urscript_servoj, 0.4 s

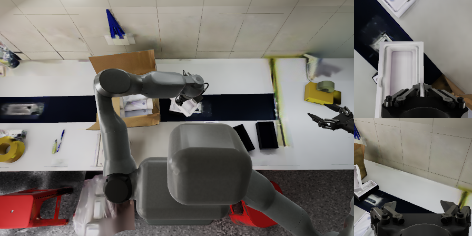R joints 24 -38 -36 91 56 -32 -79, 296 -576 511, 72 37 -58, 47 -88 1, 89. L joints 128 84 -87 -94 -27 34 65, 439 0 244, 11 15 -98, -75 66 2, 8. Camera -14 20 1291, 33 0 -94, -1 -100 0
servoj([0.4181, -0.6698, -0.6345, 1.5931, 0.9814, -0.5567, -1.3707]) # right
rq_move(0) # right
servoj([2.2264, 1.4601, -1.5225, -1.6325, -0.4656, 0.5853, 1.1408]) # left
rq_move(232) # left

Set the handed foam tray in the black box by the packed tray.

servoj([0.4337, -0.5481, -0.7376, 1.6677, 1.0513, -0.5461, -1.1816]) # right
rq_move(255) # left
